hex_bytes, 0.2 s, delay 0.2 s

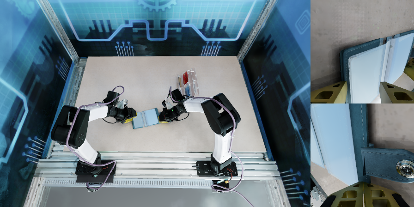R 20 941 421, -68 73 -12, 72 69 13, 0. L -138 928 436, 62 77 13, 75 -63 19, 37. Camera 953, -1 87 50, 100 1 0

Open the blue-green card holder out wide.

800800800800800800FFF7FD81A8148008008009E6
